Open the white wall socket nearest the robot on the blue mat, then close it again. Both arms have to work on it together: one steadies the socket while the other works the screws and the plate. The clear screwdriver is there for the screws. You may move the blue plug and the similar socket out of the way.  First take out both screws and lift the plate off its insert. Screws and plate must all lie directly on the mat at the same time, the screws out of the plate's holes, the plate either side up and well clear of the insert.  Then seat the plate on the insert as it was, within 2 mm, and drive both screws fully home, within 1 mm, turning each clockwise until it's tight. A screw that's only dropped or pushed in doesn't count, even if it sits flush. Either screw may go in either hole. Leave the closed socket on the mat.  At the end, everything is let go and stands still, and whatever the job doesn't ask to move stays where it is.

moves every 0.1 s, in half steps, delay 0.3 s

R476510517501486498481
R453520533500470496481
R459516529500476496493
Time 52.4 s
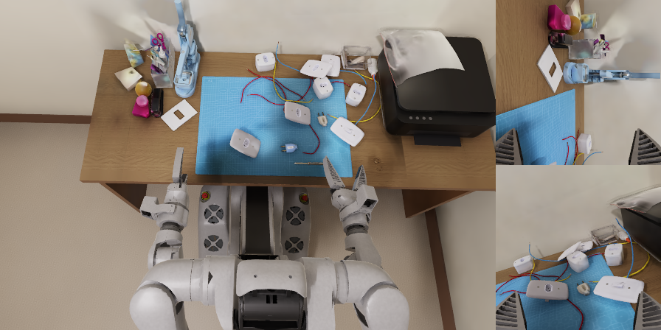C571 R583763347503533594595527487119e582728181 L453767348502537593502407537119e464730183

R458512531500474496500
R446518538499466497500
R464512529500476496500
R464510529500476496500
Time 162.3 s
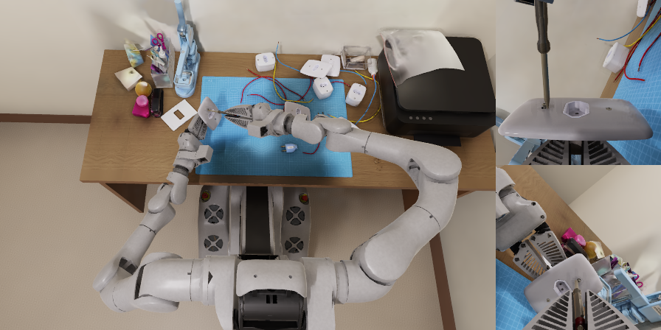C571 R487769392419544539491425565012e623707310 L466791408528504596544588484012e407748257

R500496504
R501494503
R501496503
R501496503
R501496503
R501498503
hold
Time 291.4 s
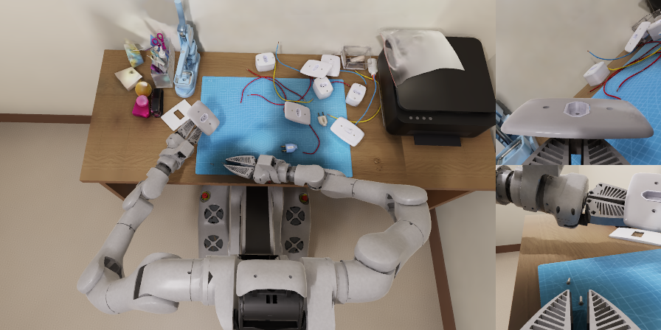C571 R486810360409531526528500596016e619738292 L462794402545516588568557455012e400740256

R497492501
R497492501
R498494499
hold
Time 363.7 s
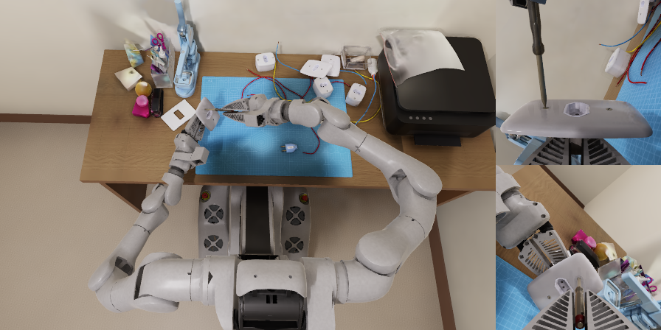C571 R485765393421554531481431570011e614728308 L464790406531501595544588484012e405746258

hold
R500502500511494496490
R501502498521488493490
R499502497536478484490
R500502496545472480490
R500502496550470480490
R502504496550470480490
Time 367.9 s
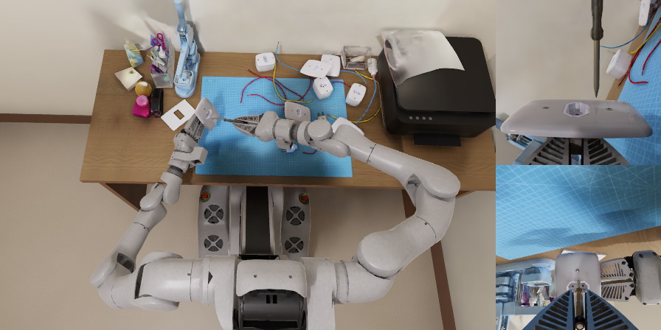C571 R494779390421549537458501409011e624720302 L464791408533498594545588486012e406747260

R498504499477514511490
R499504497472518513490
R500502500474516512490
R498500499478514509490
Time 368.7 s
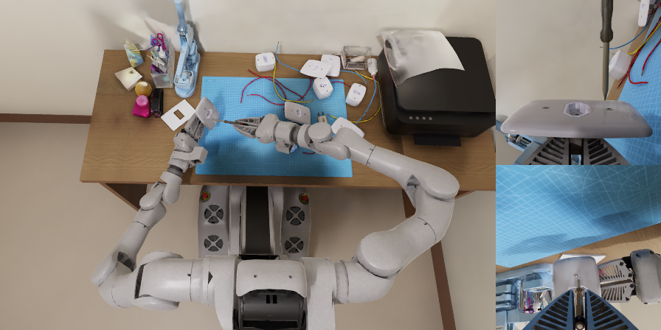C571 R494781389421548538452490413011e625721301 L464791408534498594544589486012e406747261

hold
hold
hold
hold
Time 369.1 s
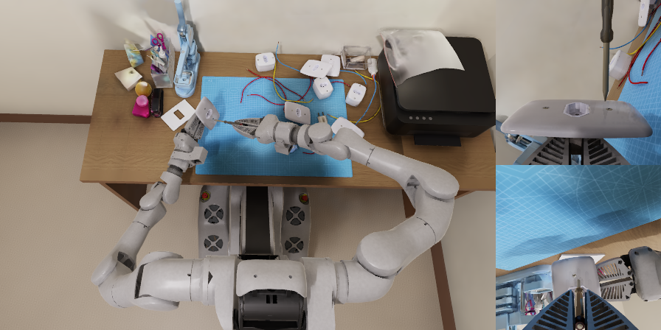C571 R494781389421548538451487414011e624721301 L464791408534498594544589486012e406747261

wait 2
L500498496
L501494494
L499494493
L496496494
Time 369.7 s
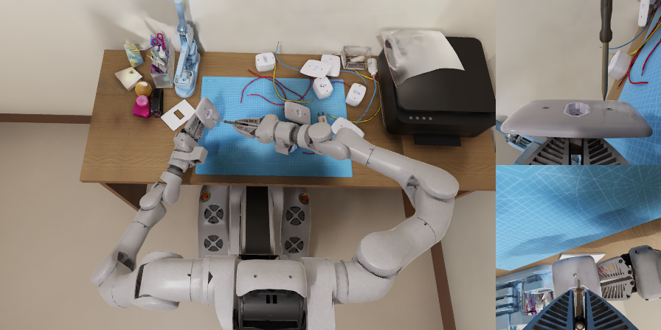C571 R494781389421548538451487414011e624721301 L464791408534498594544589486012e406747261

L495498493
L495500493
L495502496
L496504498
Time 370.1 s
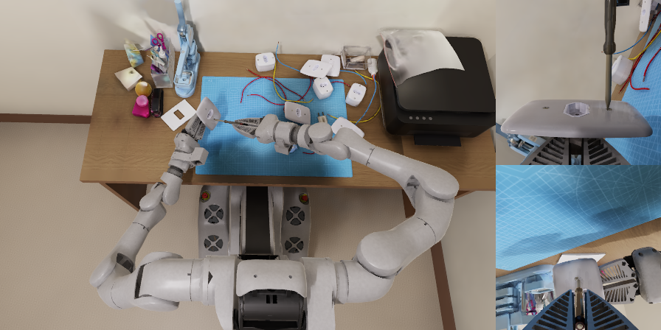C571 R494781389421548538451487414011e624721301 L465789407535497594544589486012e406746260

L497504501
L497504501
L497504501
L497504501
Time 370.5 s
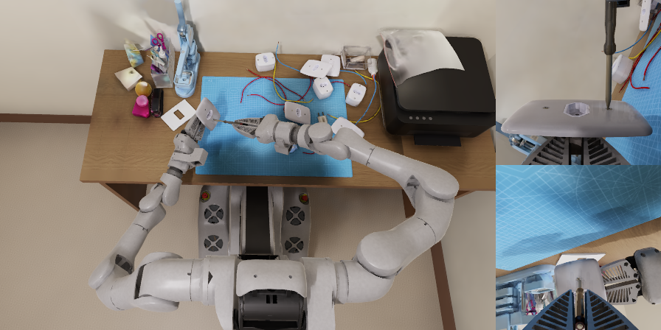C571 R494781389421548538451487414011e624721301 L465788406534497594544589486012e405746259

L497502501
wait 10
L497502501
hold
hold
L497500501
hold
hold
hold
hold
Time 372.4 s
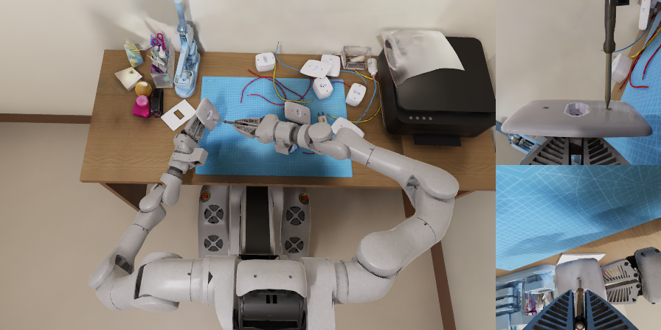C571 R494781389421548538451487414011e624721301 L464789406534498594544589486012e405746259

hold
hold
hold
hold
hold
L502498501
L502496501
L503496499
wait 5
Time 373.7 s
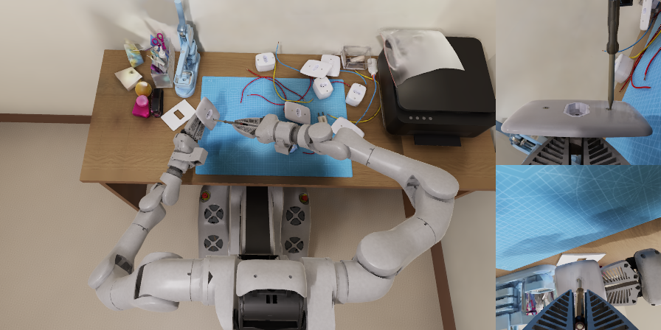C571 R494781389421548538451487414011e624721301 L465788406534498594544589486012e405746259

hold
hold
hold
hold
L499502502
L497504501
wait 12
L503498499
L505498498
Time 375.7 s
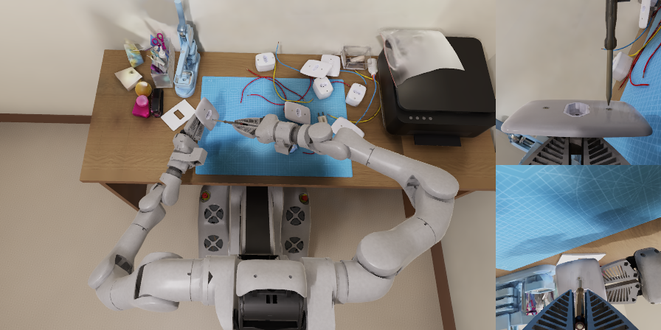C571 R494781389421548538451487414011e624721301 L464789406534498594544589486012e405746259

L505498498
L504498497
hold
hold
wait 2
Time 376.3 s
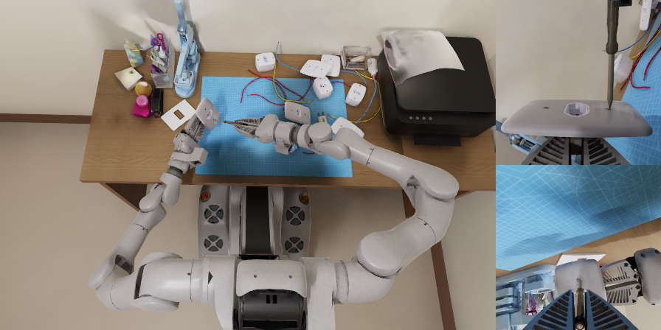C571 R494781389421548538451487414011e624721301 L465788406534498594545588486012e405746259

hold
hold
hold
hold
hold
L500502500
L499504502
L497504501
L498502499
hold
hold
hold
hold
hold
hold
hold
L499500502
L498500504
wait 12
L501500498
L501500498
L499502497
hold
hold
hold
hold
hold
hold
hold
hold
hold
hold
hold
L502498501
L502496501
hold
hold
hold
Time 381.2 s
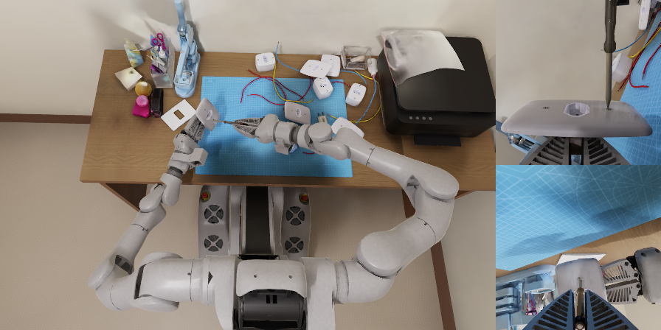C571 R494781389421548538451487414011e624721301 L465789406534498594544589486012e405746259

hold
hold
hold
hold
hold
hold
hold
L502500501
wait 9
L501498498
L503498499
hold
hold
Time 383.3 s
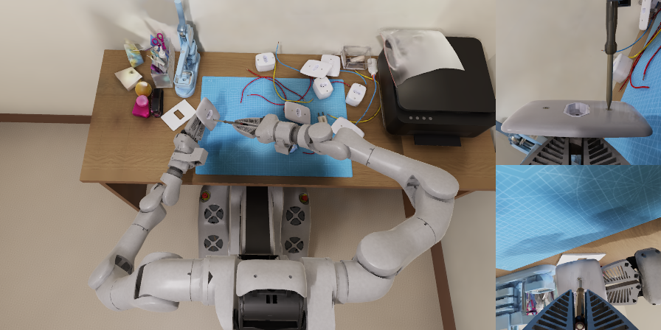C571 R494781389421548538451487414011e624721301 L465788406534498594544589486012e405746259

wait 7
L501500498
L500500500
L498500499
L497500496
L497500496
hold
hold
hold
hold
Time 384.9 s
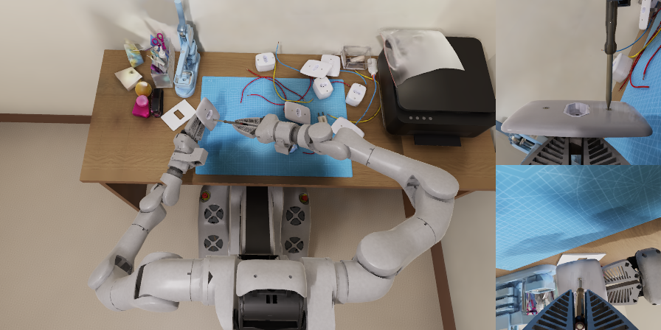C571 R494781389421548538451487414011e624721301 L465788406534498594544589486012e405746259

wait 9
L501500498
L501498498
L503498499
L503498499
hold
hold
hold
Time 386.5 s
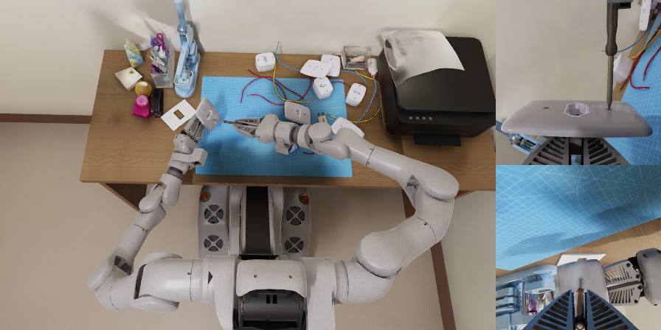C571 R494781389421548538451487414011e624721301 L465788405534498594544589486012e405746258

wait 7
L502500501
L502498501
L503500499
R498500499494504504490
R498500499486508506490
R498500499477512511490
R498500499472516513490
R497500496470518512490
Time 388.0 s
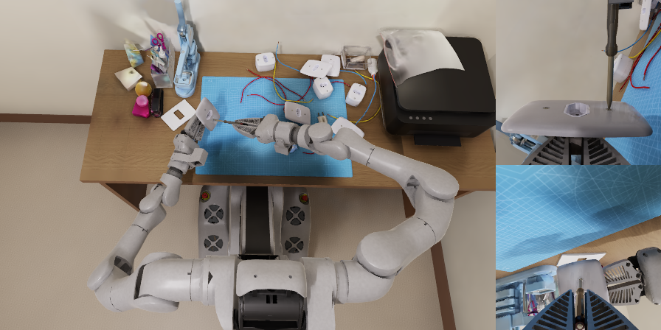C571 R494781389421548538449483416011e624721301 L465788405534498594544589486012e405746258

R497500496470518512490
R496500498471518515490
R496500498471518515490
R496500498469518514490
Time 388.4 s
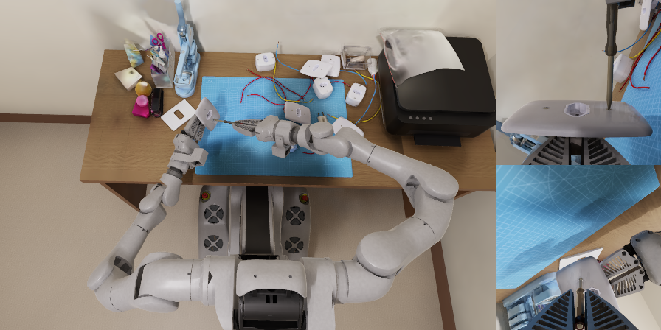C571 R494781389421548537442462428011e624722301 L465788405534498594544589486012e405746258

R496500498469518514490
R496498498469518514490
R496498498469518514490
R496498500471518515490
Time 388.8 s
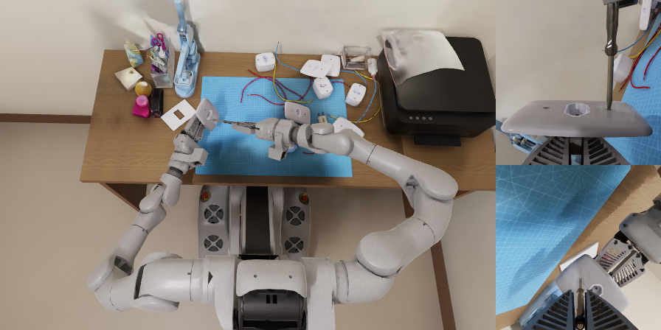C571 R494781388421549537439441447011e624723301 L465788405534498594544589486012e405746258

R496500500471518515490
R497498501469518514490
R497498501469518514490
R497498501471518515490
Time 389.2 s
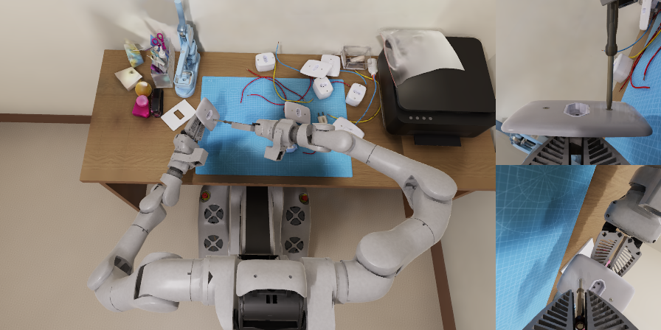C571 R494781387421549537440425470011e624723301 L465788405534498594544589486012e405746258

R497498501471518515490
R497498501469518514490
R497498501469520514490
R497498501469520514490
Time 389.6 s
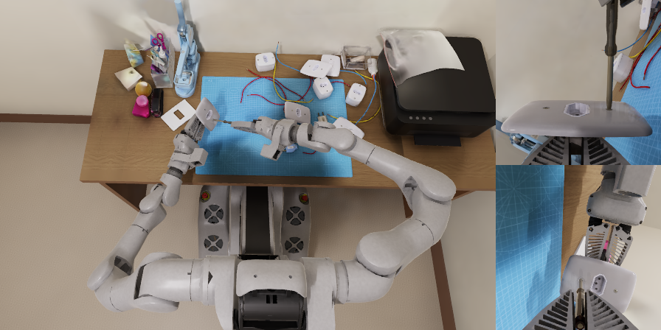C571 R493781387420548536447415496011e623724300 L464788405533498594544589486012e405746258

R499498502469518514490
R499498502472518513490
R499498502472518513490
R499498502469518514490
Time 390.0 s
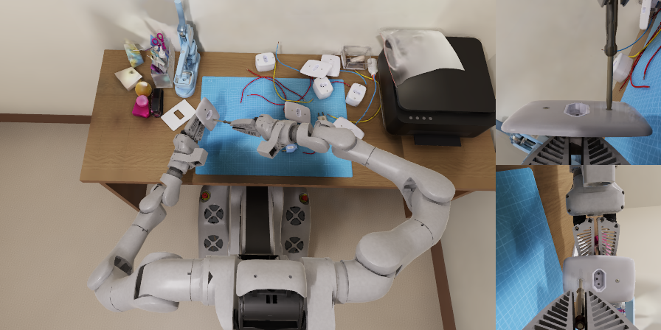C571 R493780387420548536457413523011e623725300 L464788405533498594544589486012e405746258

R499498502469518514490
R498498504469520514490
R498498504469520514490
R499500502477514511490
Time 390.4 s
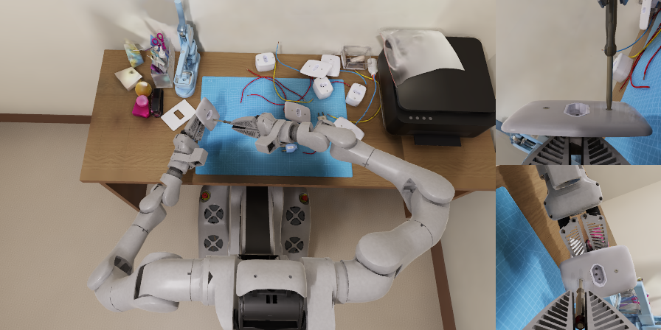C571 R492780387420548535470417546011e623726299 L464788405533498594544589486012e405746258

R501500503483510507490
R499500502489506504490
hold
hold
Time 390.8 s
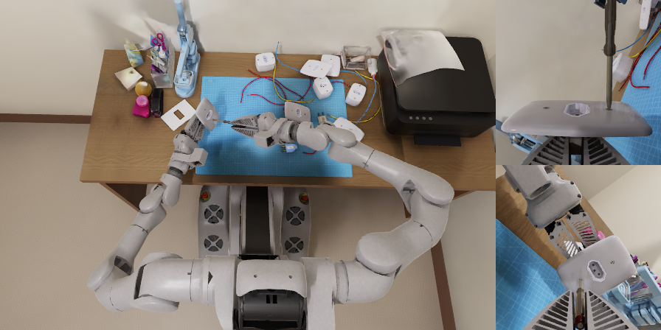C571 R492779387420548535484425564011e623727299 L464788405533498594544589486012e405746258

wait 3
R500500500511494496490
R500500500522488491490
R501502498536480484490
R501502498546472478490
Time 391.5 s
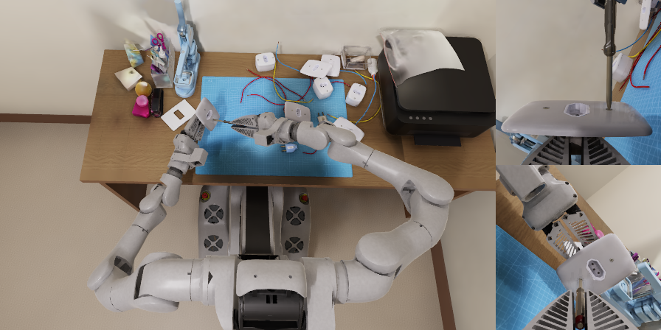C571 R492779387420548535484426566011e623727299 L464788405533498594544589486012e405746258

R501502498549470477490
R502502501551470478490
R502502501551470478490
R502502501549470477490
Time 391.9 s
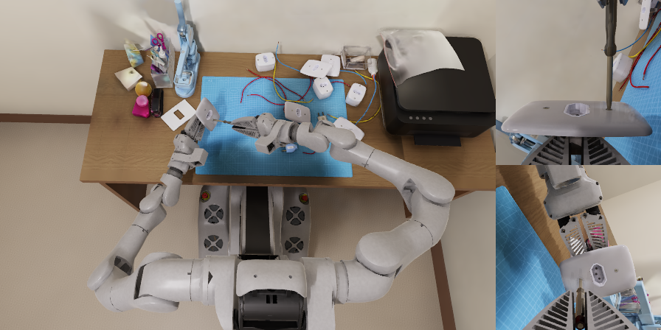C571 R492780387420548536468416544011e623726299 L464788405533498594544589486012e405746258

R502500501540478482490
R499500502528484487490
R499500502514492494490
hold
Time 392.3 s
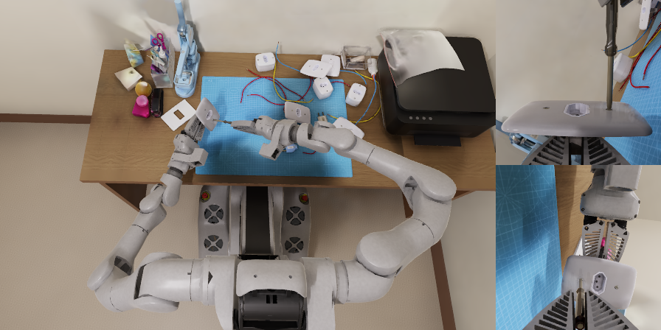C571 R493781387421549536447415498011e624724301 L464788405533498594544589486012e405746258

hold
hold
L499500502
L496500503
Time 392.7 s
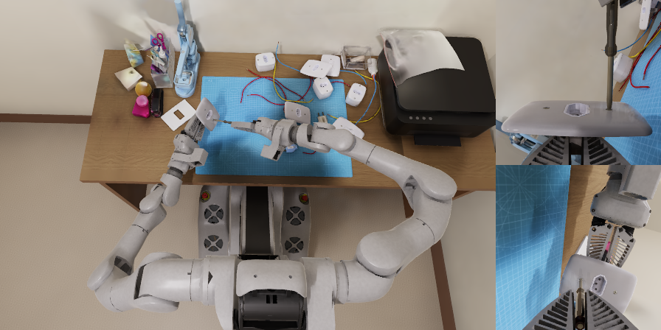C571 R493781387421549537444418488011e624723301 L464788405534498594544589486012e405746258

L495502502
L494504504
L491504505
L488506506
L488504506
L488502506
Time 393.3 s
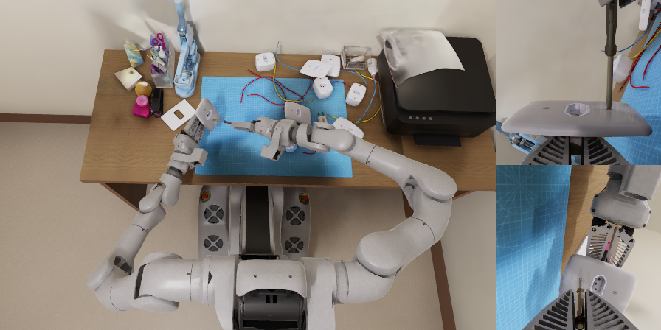C571 R493781387421549537444418487011e624723301 L464788406534498594544589486012e405746258

L491502505
L491502505
L492502503
L492502503
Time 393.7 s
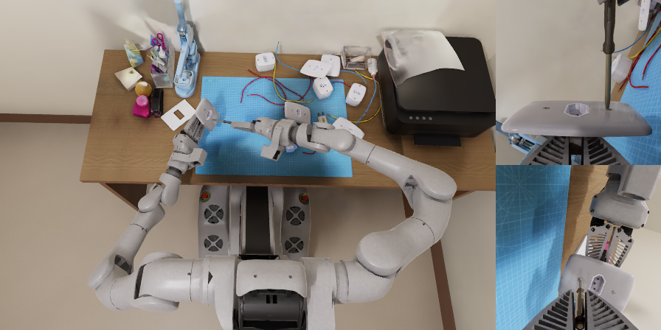C571 R493781387421549537444418487011e624723301 L464789406535498594544589486012e405746259

L492502503
L493502501
L495500502
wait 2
R509494495491508509490
R520488492483516516490
R530486483474526525490
R538482481468532534490
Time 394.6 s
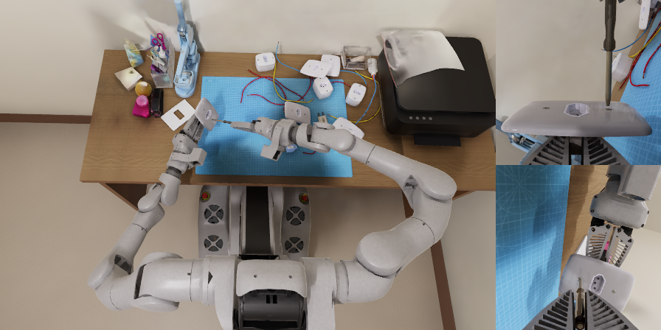C571 R493780387421548537445418488011e624723300 L464789406534498594544589486012e405746259

R545498466460536541490
R550510455456540545490
R550530442452540548490 L499504497496502494490
R549546430452536553490 L499506497492504489490
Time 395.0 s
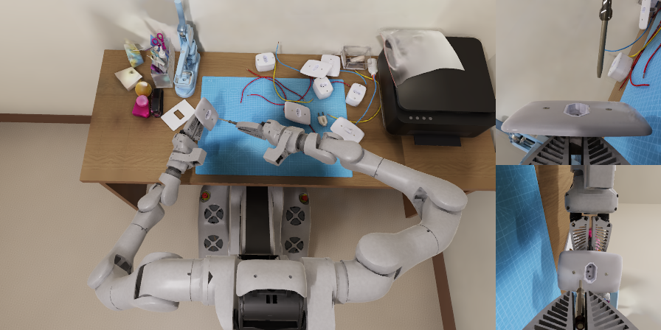C571 R498777384419541542459409510011e629724293 L463789406534498594544589486012e405745259

R546552427452534554490 L506506492491508487490
R542550427452532554490 L507506490491508487490
R537544433453528555490 L507506490490508489490
R536542440454526558490 L507506490488508488490
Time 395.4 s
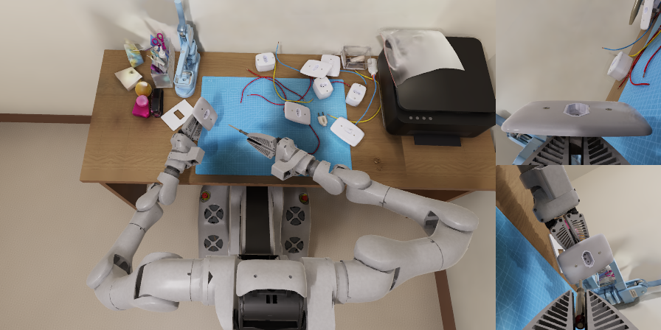C571 R508780373421524556507413548011e636725275 L462790406535500594549586482012e404745259

R531536444457522561490 L507506490489508486490
R525532448460520561490 L510506489491506487490
R521530457465518554490 L507506490491506487490
R516528461470514548490 L507506490489508486490
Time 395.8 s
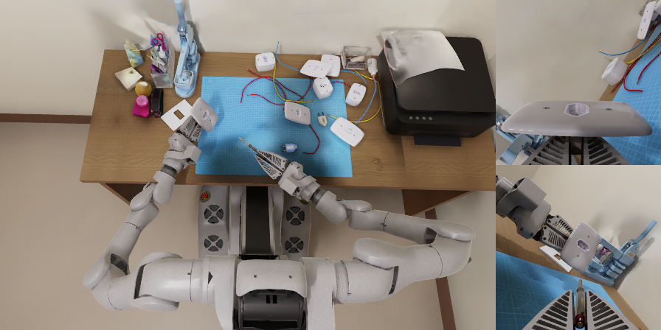C571 R515787361425511566550444566011e636729265 L462791405538503592556579474012e403743259

R513532468475512539490 L507504490490508489490
R510536474478510532490 L506502492490508489490
R507552481484508523490 L506502492491508487490
R504566487490506517490 L506500492491506487490
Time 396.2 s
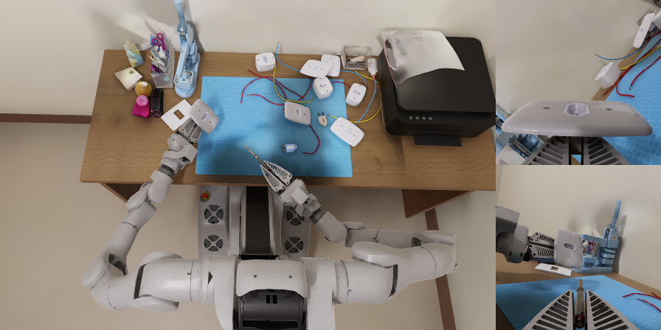C571 R520792353431501573571482568011e632738261 L462793404542507591562571466012e402742259

R502562492494502508490 L506500492491506487490
R498550495 L506502492491508487490
R499534497 L505500494495506493490
R499524497 L506494496
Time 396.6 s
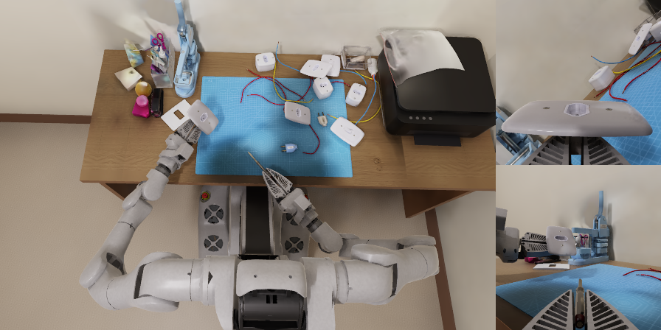C571 R521803351435498576576498565011e625746259 L462794403546510588567562459012e401741260

R500516500 L508494497
R502512501 L508496497
R502506501 L506498496
L506498496
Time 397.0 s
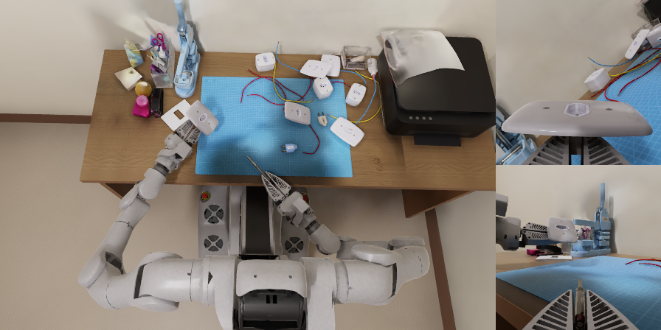C571 R521810350434498575575499566011e621751259 L462794403548511587568558455012e401740260

L506498496
L504498497
L504498497
hold
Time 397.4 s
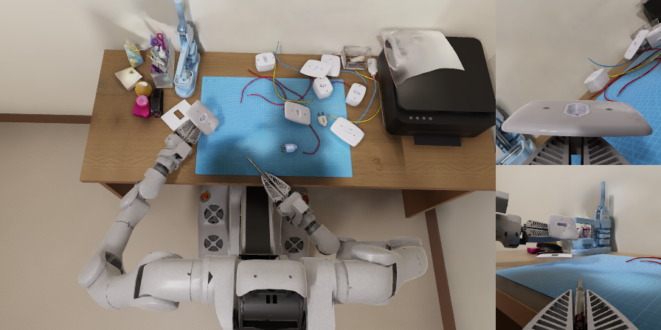C571 R521811350434498575575499566011e620752259 L462794403548511587568558455012e401740260

hold
hold
hold
hold
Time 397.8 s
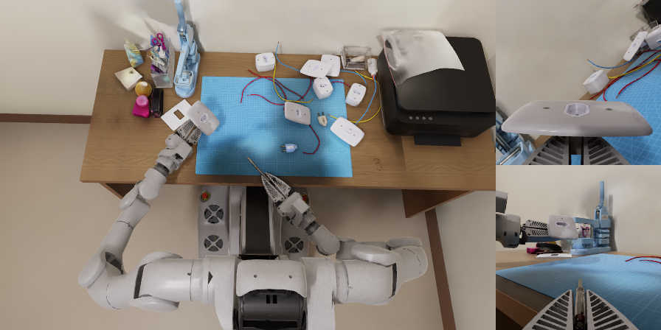C571 R521811350435498576576499565011e619752259 L463794402549511587568557455012e401740260

R499500502500500500520
R499500502500500500520
R500500500500500500516
hold
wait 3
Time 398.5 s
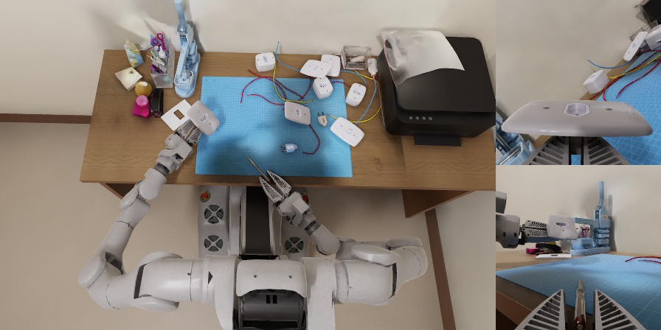C571 R521811350435498576576500565029e620752259 L463794402549511587568557455012e401740260

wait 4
R503478499500500500540
R504458495500500500540
R493434505495498493540
R482418514490496489534
R463426540483492481522
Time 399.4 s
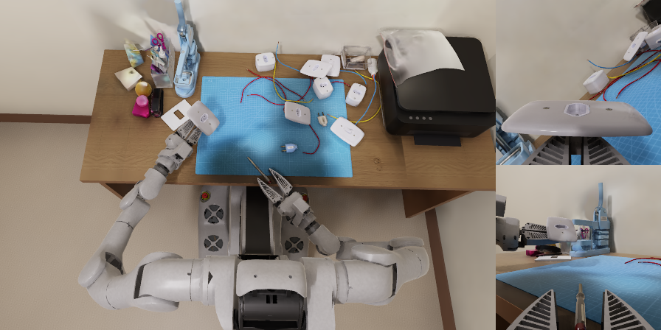C571 R521809350435498576576500565049e620751259 L463794402549511587568557455012e401740260

R445448558475488474508
R432454567474486472500
R428458567475486470500
R424454570476486471500
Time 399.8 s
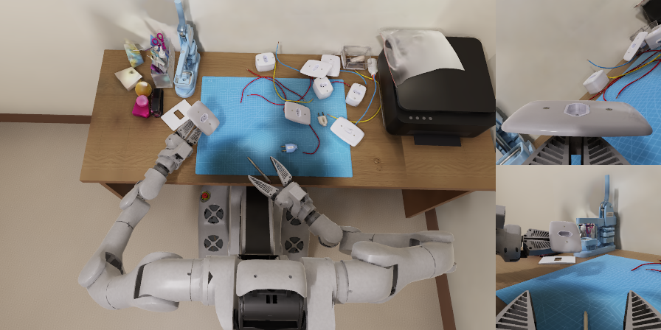C571 R516797353433510574574501567098e632737261 L463794402549511587568557455012e401740260

R421454568476484471500
R416454568476482471500
R417454571478484472500
R419456572478484472500
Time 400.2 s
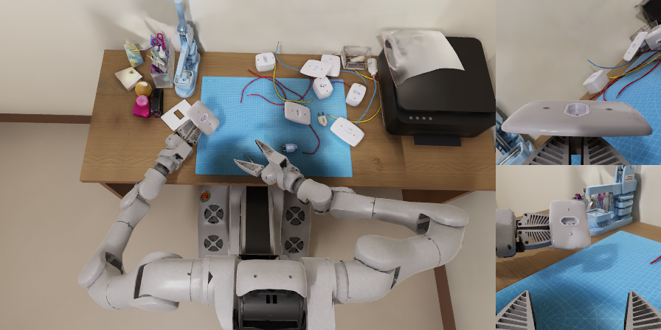C571 R501791368433543560568503573099e632727281 L463794402549511587568557455012e401740260

R419458572476484471500
R423458567479486474500
R429460559480486477500
R441482545485490481500
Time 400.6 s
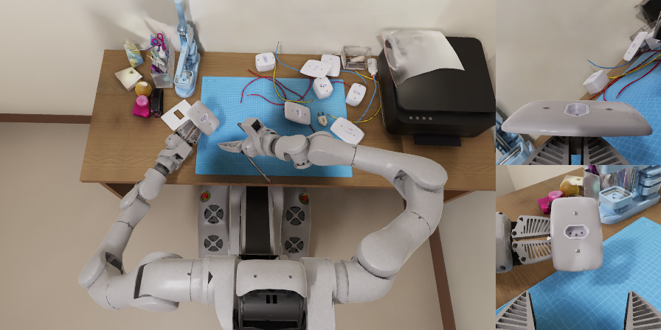C571 R486785381439567542561507579099e614719311 L463794402549511587568557455012e401740260

R449498537491494487500
R464518516495496493500
R479524512
R493520505
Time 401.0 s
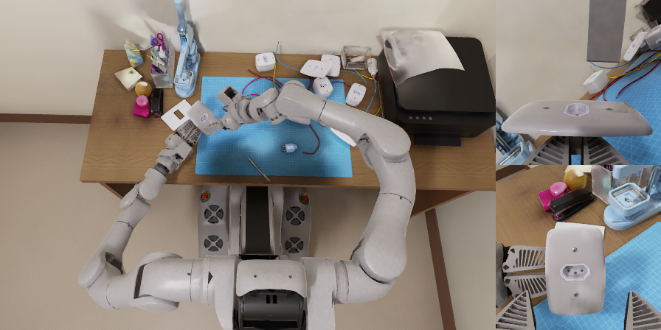C571 R474780392446580528557510582099e589707329 L463794402549511587568557455012e401740260

R499512502e493494501
R504506502
R502498501
hold
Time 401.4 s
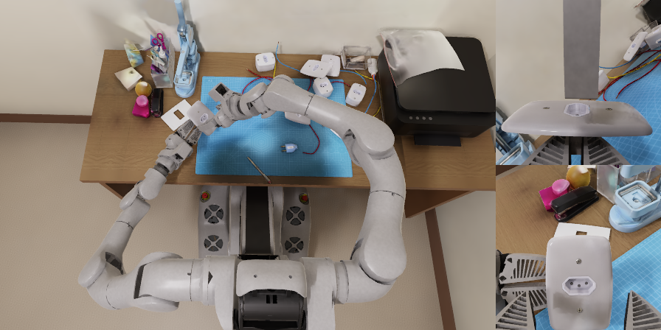C571 R469783394448581526556510582099e581706330 L463794402549511587568557455012e401740260

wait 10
R488508506501498498500
R479514512
R476512513
R482512509
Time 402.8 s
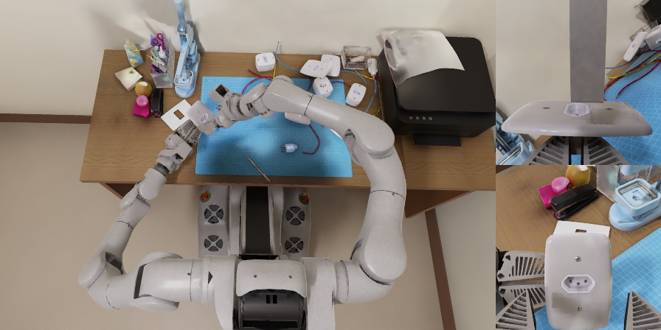C571 R469784394448582526556510582099e581706331 L463794402549511587568557455012e401740260

R487514505
R489514504
R490512502
R493510501
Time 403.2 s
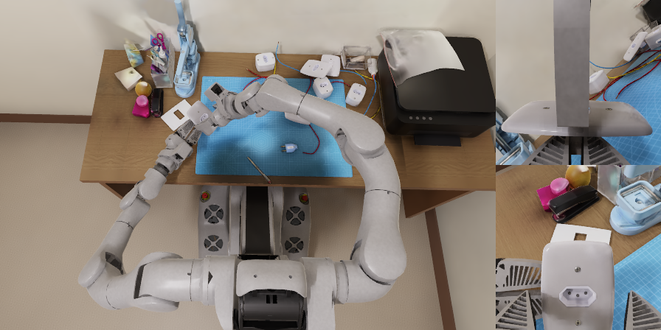C571 R466785397448582526555509583099e576706331 L463794402549511587568557455012e401740260

R493510501
R494512504
R495512502
R496508500
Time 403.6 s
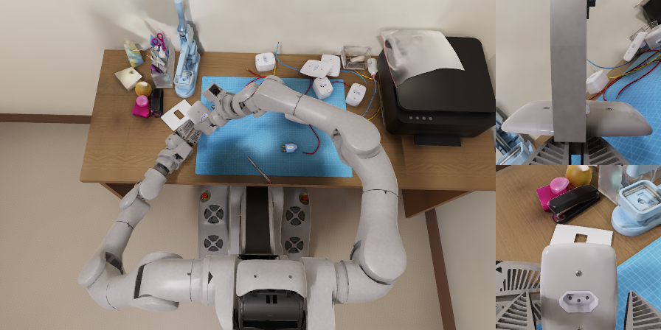C571 R464787397448582526555509583099e574707331 L463794402549511587568557455012e401740260

R498506499
R500504500
R500504500
R500504500
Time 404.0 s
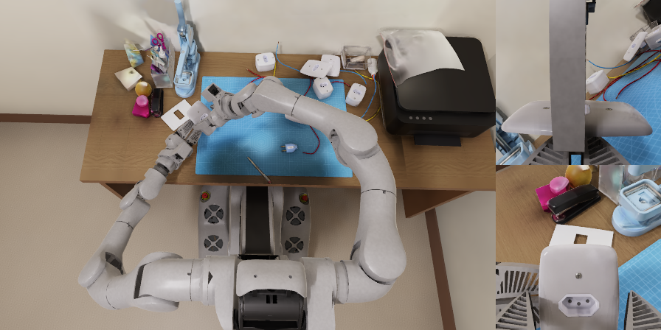C571 R463788398448582526555509583099e573707331 L463794402549511587568557455012e401740260

R500504500
hold
hold
hold
hold
